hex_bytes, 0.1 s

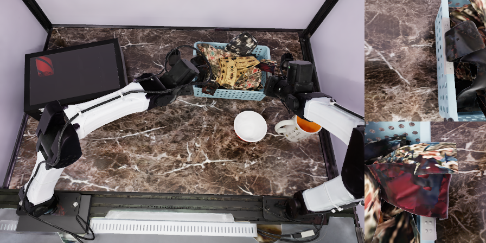R 325 743 439, -8 71 70, 98 19 -8, 9. L -1 710 423, 21 73 65, 97 -23 -5, 30. Camera 824, 0 93 36, 100 0 0

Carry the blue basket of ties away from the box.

86888A83F800800800FFF8007FE7E7800800800AEB
